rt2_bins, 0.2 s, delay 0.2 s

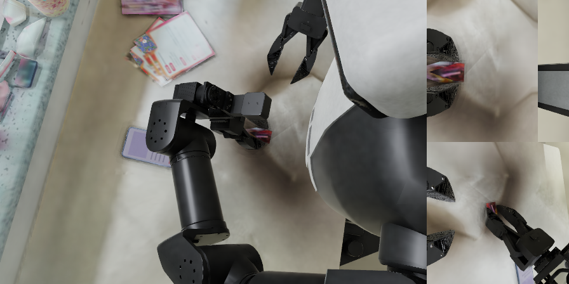R 118 -186 69, 18 69 -71, 97 -26 -1, 45. L 136 -51 11, -64 2 -77, 3 100 0, 34. Camera 216 171 919, 4 -20 -98, -98 -19 0

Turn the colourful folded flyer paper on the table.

0 128 128 128 128 128 128 128 127 128 127 127 128 128 123
